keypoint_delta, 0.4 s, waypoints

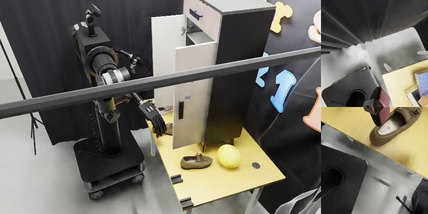R -58 1310 1493, 79 55 28, -12 58 -81, 117, tips -37 85 167, 68 211 227, 65 238 202, 64 257 170. L -222 1206 2060, 23 57 -79, -51 -62 -60, 117, tips -34 -92 163, 55 -219 212, 49 -245 186, 47 -261 153. Base. Camera 1475, 0 62 79, 100 0 0

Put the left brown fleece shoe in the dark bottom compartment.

R500500500t500500500i500500500m499500500r500500500 L500500500502503502498498497t500500500i501500500m500500500r500500500 B518508506
